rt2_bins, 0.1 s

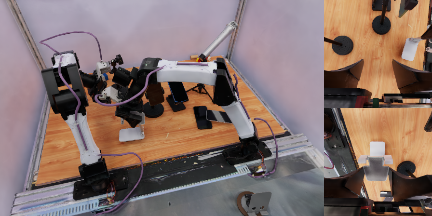R 184 148 153, 8 44 -90, 99 -12 3, 65. L 349 238 155, 10 -79 -61, -99 -15 4, 85. Camera -403 163 779, 69 -16 -70, -23 -97 0

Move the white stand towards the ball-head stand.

0 129 130 121 127 128 134 182 128 128 128 128 128 128 0
